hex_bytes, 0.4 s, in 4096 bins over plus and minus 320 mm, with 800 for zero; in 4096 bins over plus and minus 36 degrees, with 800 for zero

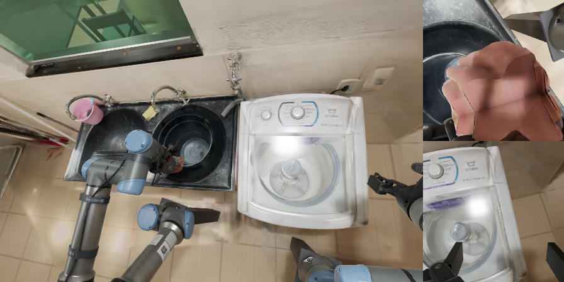R 318 682 82, 14 87 48, 95 2 -31, 87. L -434 816 210, -16 99 1, -67 -10 -73, 72. Camera 1120, -26 91 32, 96 28 0

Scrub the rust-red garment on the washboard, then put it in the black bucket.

80080080080080080000071669A93A7F586B80DA0F
